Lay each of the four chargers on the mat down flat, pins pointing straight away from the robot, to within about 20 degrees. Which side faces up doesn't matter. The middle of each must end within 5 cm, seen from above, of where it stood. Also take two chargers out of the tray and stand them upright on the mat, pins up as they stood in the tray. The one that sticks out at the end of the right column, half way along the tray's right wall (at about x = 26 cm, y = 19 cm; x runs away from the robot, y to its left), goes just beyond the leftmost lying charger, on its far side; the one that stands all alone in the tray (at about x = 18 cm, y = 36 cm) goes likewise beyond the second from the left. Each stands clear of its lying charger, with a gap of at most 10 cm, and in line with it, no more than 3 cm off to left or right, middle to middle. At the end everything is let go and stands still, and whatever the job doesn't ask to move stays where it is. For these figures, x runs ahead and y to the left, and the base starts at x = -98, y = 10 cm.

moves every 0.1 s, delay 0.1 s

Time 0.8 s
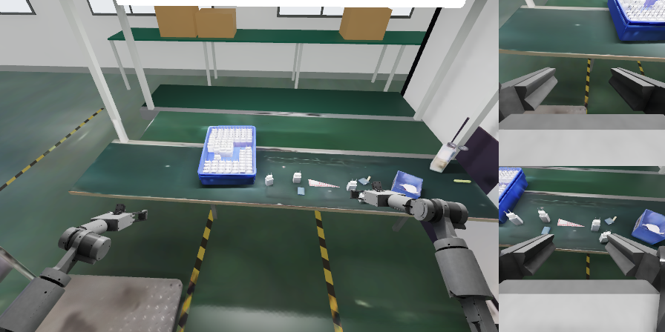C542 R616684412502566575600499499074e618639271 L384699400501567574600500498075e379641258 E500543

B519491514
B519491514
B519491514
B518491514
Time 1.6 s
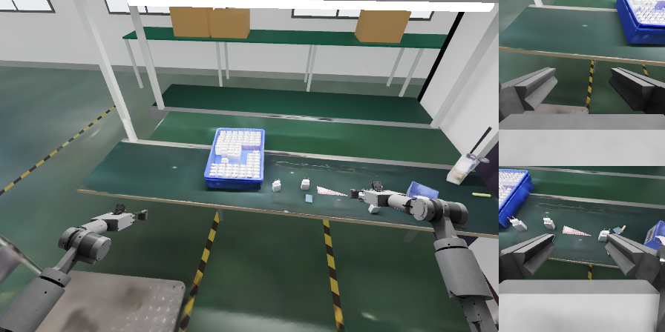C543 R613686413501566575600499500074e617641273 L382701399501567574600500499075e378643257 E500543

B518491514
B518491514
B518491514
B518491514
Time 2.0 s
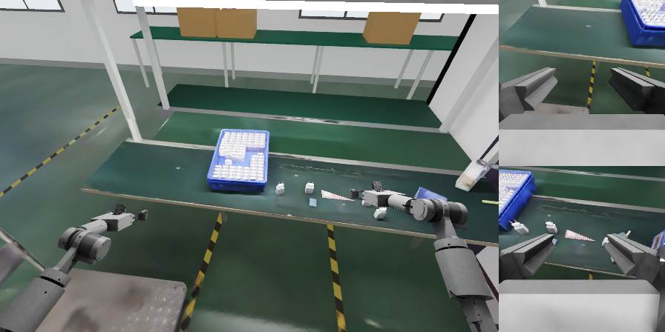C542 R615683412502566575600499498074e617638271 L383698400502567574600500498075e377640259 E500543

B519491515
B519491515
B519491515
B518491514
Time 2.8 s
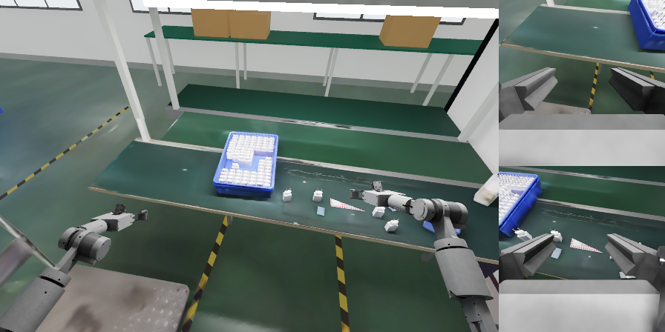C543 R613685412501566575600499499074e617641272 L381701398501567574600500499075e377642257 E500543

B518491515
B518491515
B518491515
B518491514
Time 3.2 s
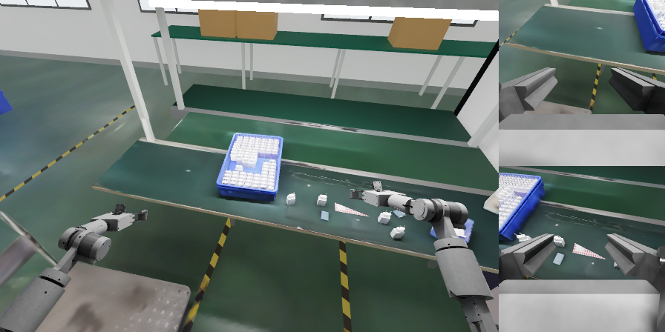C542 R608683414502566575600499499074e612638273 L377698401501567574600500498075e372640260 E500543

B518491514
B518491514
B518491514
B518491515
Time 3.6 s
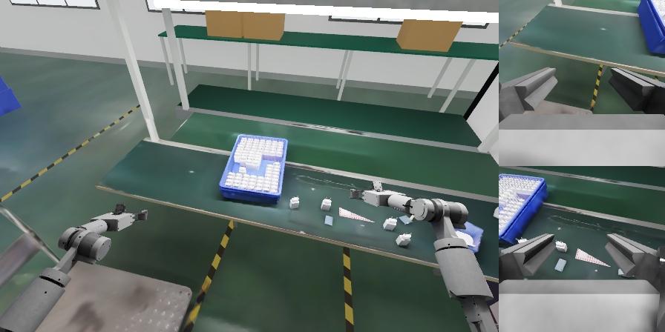C543 R614687414502566575600499499074e617642273 L382702400501567574600500499075e378644259 E500543

B518491515
B518491515
B518491514
B518490514
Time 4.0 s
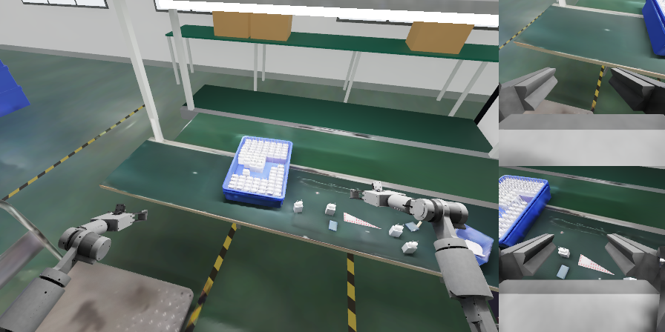C542 R613681414502566575600499499074e616636273 L381696401501567574600500498075e376638260 E500543

B518490514
B518490515
B518491515
B518491515
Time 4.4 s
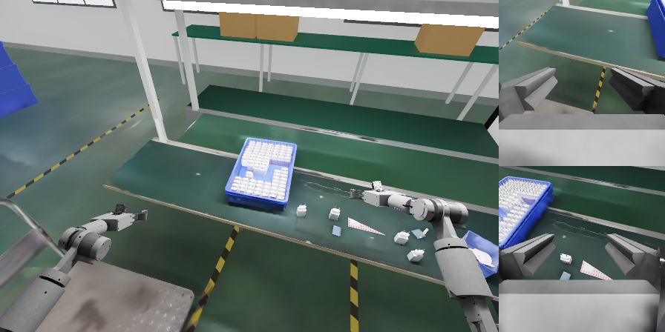C542 R614683410502566575600499498074e616638269 L382698399502567574600500498075e377640258 E500543

B518491515
B518491515
B518491514
B518491514
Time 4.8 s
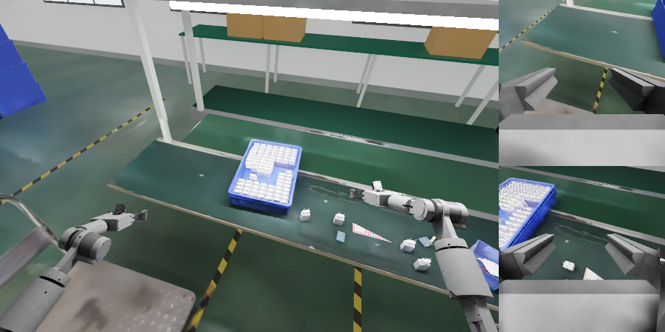C543 R615688413501566575600499499074e619643272 L383703399501567574600500499075e379645258 E500543

B518491514
B518491514
B518491515
B518491515
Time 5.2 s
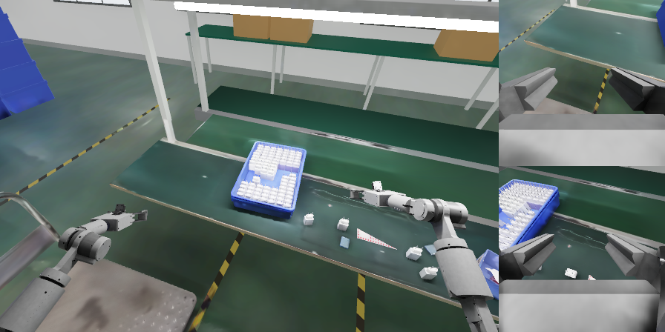C543 R614687413501566575600499500074e619642272 L382702396500567574600500500075e380644255 E500543

B518491515
B518490515
B518490514
B517490514
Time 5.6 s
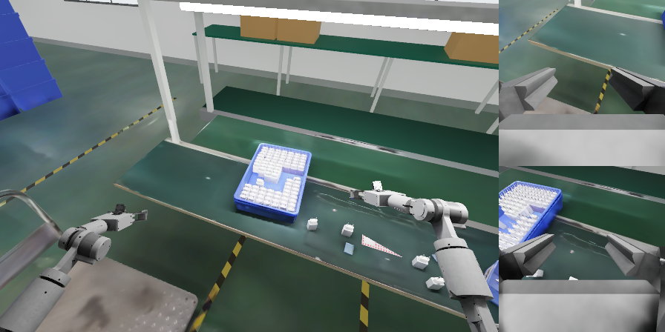C542 R614686412503566575600499498074e616641271 L382702401502567574600500497075e376643260 E500543

B517491514
B517491514
B518491515
B518491515
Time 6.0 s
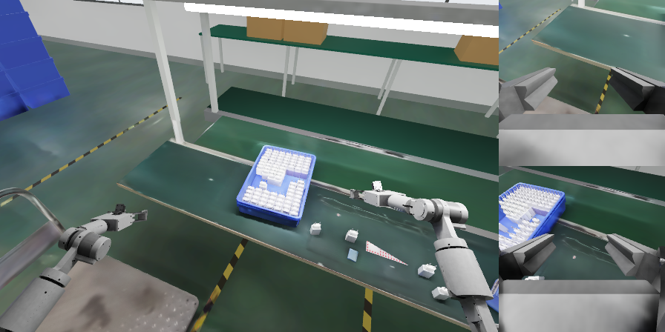C543 R614687412502566575600499499074e618642271 L383702399501567574600500498075e378644258 E500543

B518491515
B518491515
B518491514
B518491514
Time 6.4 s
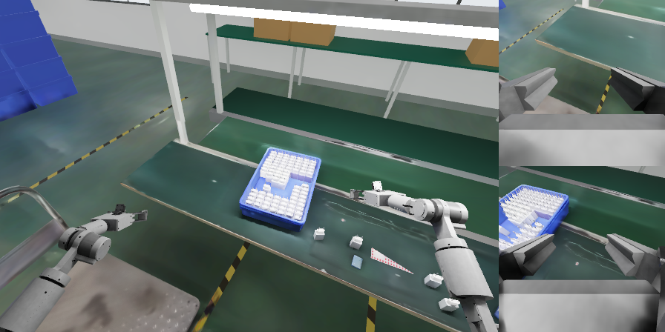C542 R612686418501566575600499500074e617641277 L380702401500567574600500500075e378643260 E500543

B518490514
B518490514
B518490515
B517491515
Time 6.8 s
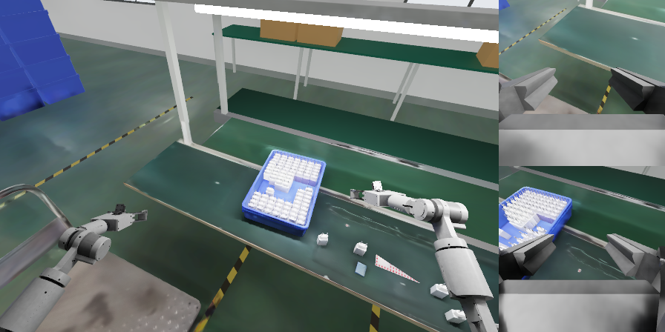C542 R609687412502566575600499498074e611642271 L377702400501567574600500498075e371644259 E500543

B517491515
B517491515
B518491514
B518491514
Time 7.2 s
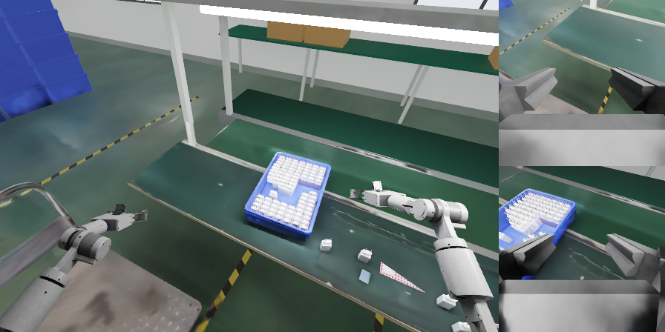C543 R617686414501566575600499500074e621641273 L385701399501567574600500499075e382643258 E500543

B518491514
B513493511
B509496507
B505498504
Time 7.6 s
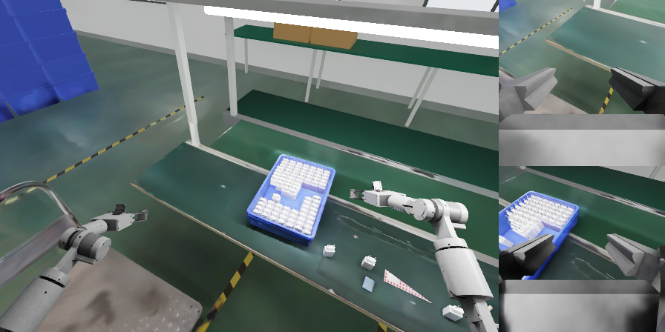C543 R615688414502566575600499499074e618643273 L383703401501567574600500498075e378645260 E500543

hold
hold
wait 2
R500500499500500500484
R501500498500500500484
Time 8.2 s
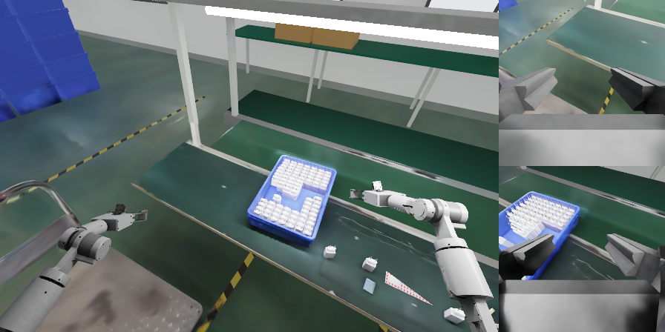C542 R613684413502566575600499499072e617639272 L381699400501567574600500498075e377641259 E500543

R503500493500501500488
R505500488
R509500477502501500500
R513500469502502500500
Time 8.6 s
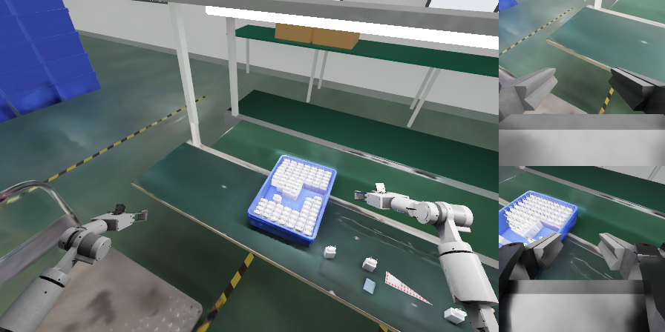C542 R616683410503565576600497498055e618639268 L381699400501567574600500498075e377641259 E500543

R518502456502503500500
R521501449503504500500
R525503439503504500500
R528502434503505500500
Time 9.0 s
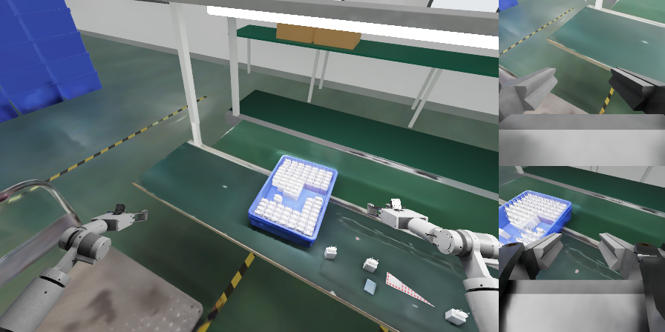C542 R623683391506561579600498494055e621639247 L381699400501567574600500498075e377641259 E500543

R529506430503505500500
R529509430503505500500
R530514429503505500500
R529517429503505500500
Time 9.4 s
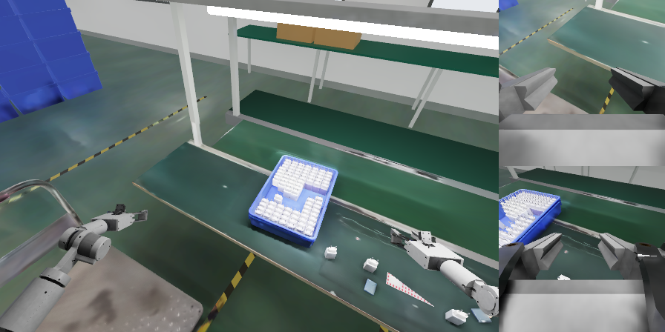C542 R635685363512556582599498487055e624630216 L382699400501567574600500498075e377641259 E500543

R529521428503505500500
R529523429503505500500
R530524429503505499500
R530523430504505499500
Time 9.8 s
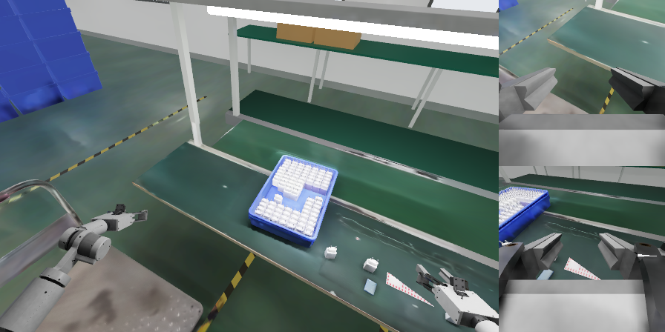C542 R646693334518552584598499479055e629613193 L382699400501567574600500498075e377641259 E500543

R528524431503504499500
R528524432503504499500
R526523439503504499500
R523522444503504499500
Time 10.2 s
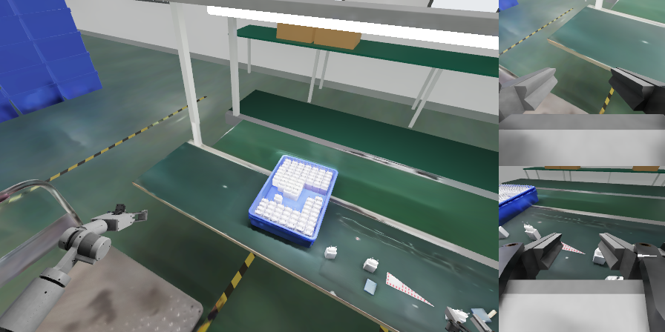C542 R658704305524547585596500472055e633603184 L382699400501567574600500498075e377641259 E500543

R518520456503503499500
R514519464502502499500
R509514476
R506510484501501500500
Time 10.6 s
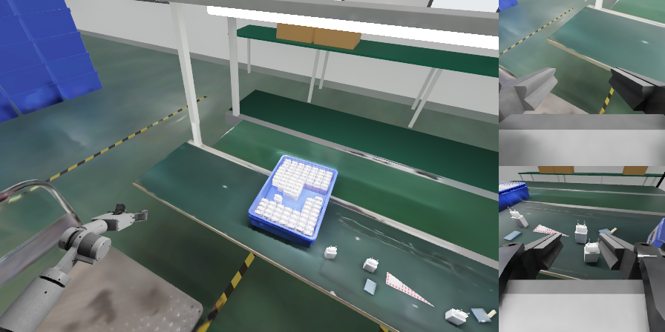C542 R666712287529544585595500468055e633603185 L382699400501567574600500498075e377641259 E500543

R504505492
R502503496
hold
hold
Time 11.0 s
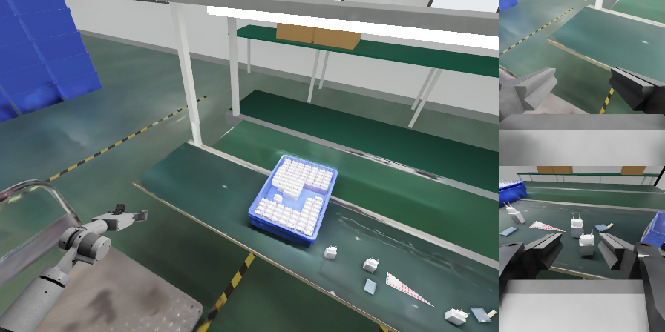C542 R667714283529543585595500468055e633604186 L382699400501567574600500498075e377641259 E500543

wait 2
R502502500
R505504501
R509512506
R512519510
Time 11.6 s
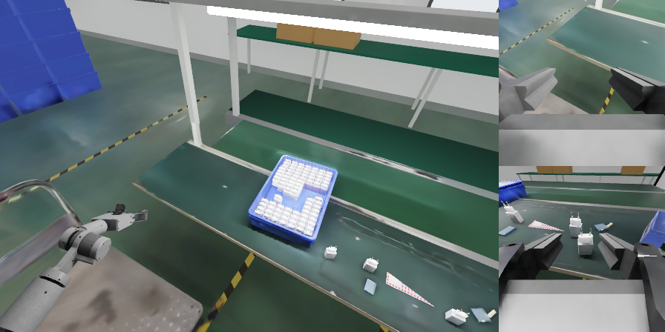C542 R668715284529543585595500467055e633605186 L382699400501567574600500498075e377641259 E500543

R509522514
R507524515
R505524516
R504523517
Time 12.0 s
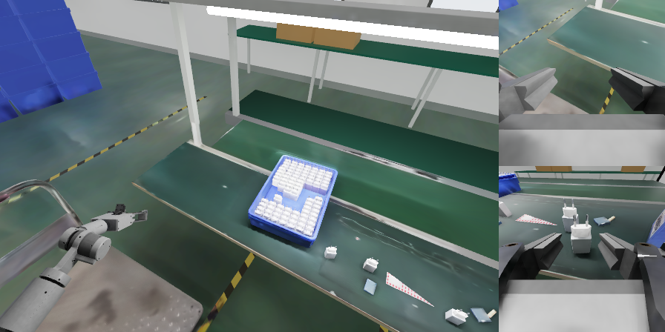C542 R673726289529544585595500467055e636614196 L382699400501567574600500498075e377641259 E500543

R503516513500500500495
R502509508500500500495
R501505503500500500472
R500503501500500500475
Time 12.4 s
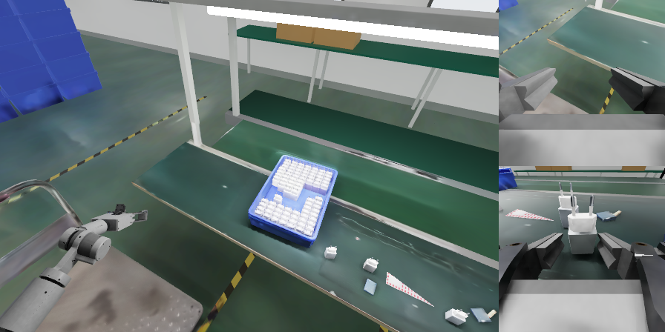C542 R674732293529544585595500467047e636620204 L382699400501567574600500498075e377641259 E500543

R500500501500500500485
R500500500500500500492
R500500499500500500492
R500500499500500500492
hold
R500495500
R500491500
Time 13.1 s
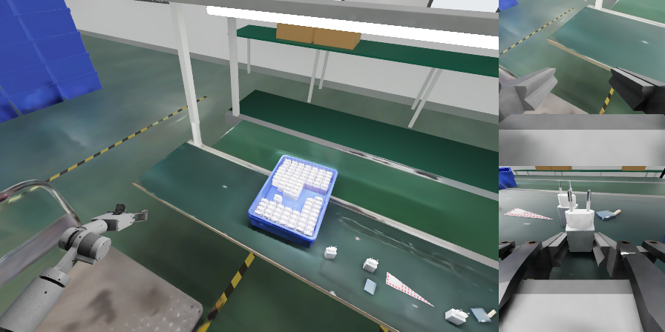C542 R674732293529544585595500468035e636620203 L382699400501567574600500498075e377641259 E500543

R500485499498500500490
R500480499497500501490
R501482497492501503490
R502487496487502504490
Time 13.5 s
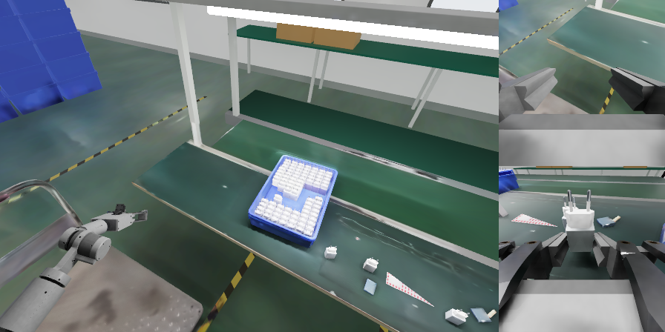C542 R673727294528546584595500468035e637615198 L382699400501567574600500498075e377641259 E500543

R503494495481503506490
R502500495477503508490
R502501495473503510490
R502500495471503511490
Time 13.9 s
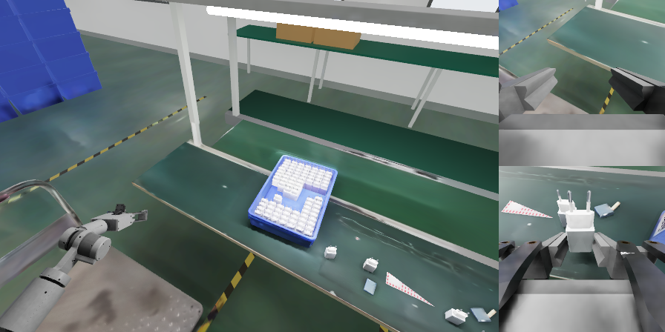C542 R674724292525573564593500463035e646602190 L382699400501567574600500498075e377641259 E500543

R502499496471504512490
R502499497471504512490
R501499499471503513490
R501499500471503513490
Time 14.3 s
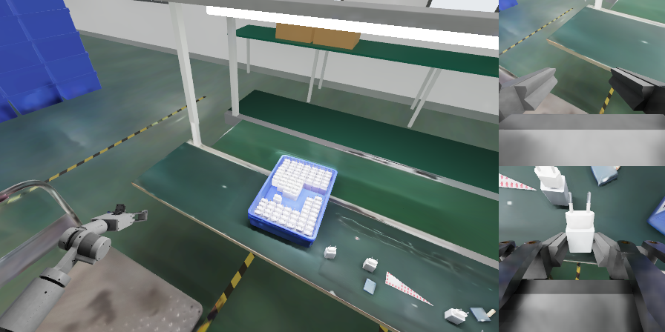C542 R674725289514594530591500458035e661600200 L381699400501567574600500498075e377641259 E500543

R502498501472504513490
R501497501473504514490
R500497502476503513490
R500498503479503512490
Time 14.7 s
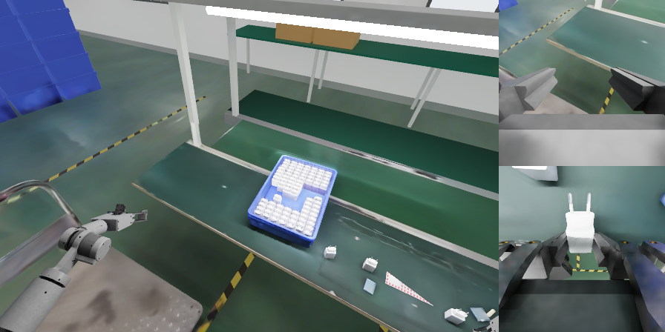C542 R675725287492598483588499453035e676607234 L381699400501567574600500498075e377641259 E500543

R500504503485503509490
R499510504489503506490
R499515502494501504490
R498516503498500502490
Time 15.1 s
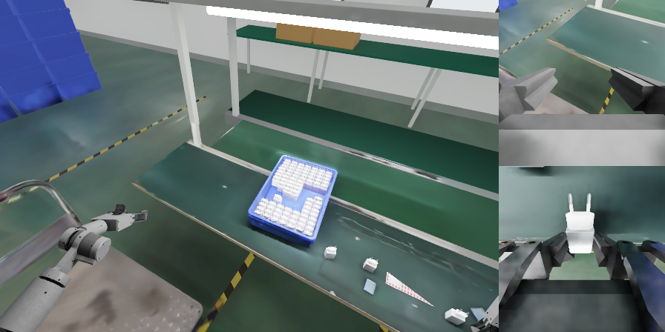C542 R675727287480591464587499450035e674612255 L381699400501567574600500498075e377641259 E500543

R499513501
R499509501
R500504501
hold
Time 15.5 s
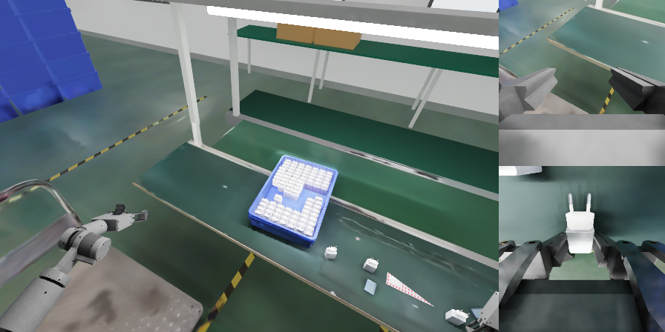C542 R675732288479590463587500450035e672615260 L381699400501567574600500498075e377641259 E500543

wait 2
R500501499
R499502500
R500503500
R500503500
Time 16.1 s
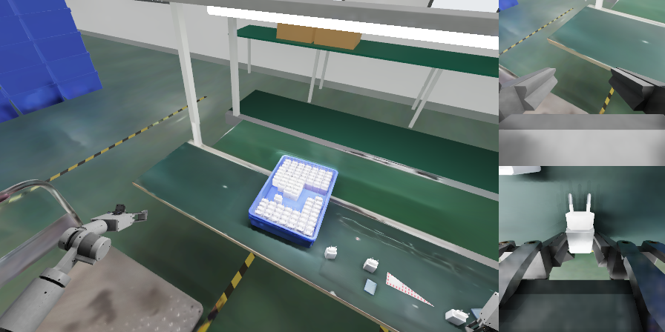C542 R675733288479590463587500450035e671615260 L381699400501567574600500498075e377641259 E500543

R500503500
R500502500
R500502500
R500502500
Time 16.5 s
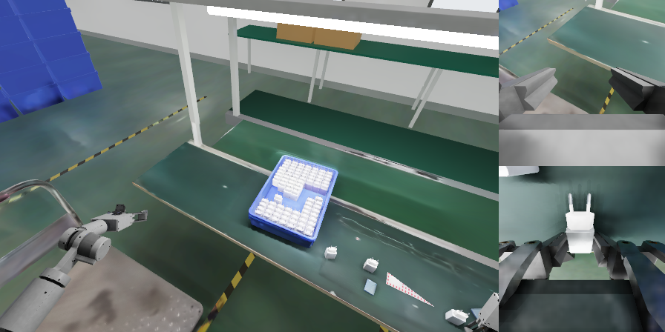C542 R675734288479590463587500450035e671616261 L381699400501567574600500498075e377641259 E500543

R500500500
hold
hold
R500499500
R500498500
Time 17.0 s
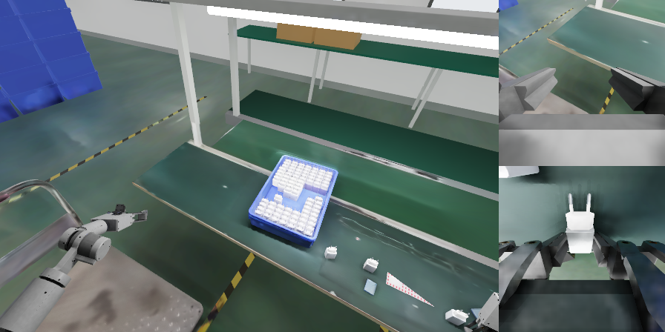C542 R675734288478590462587500450035e671616261 L381699400501567574600500498075e377641259 E500543

hold
hold
hold
R500498499500500500514
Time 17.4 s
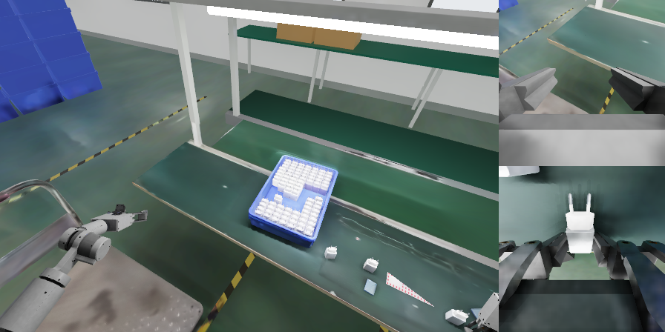C542 R675734288479590462587500450035e671616261 L381699400501567574600500498075e377641259 E500543

R500498500500500500512
R500488500500500500510
R500477500
R501470499501500499500
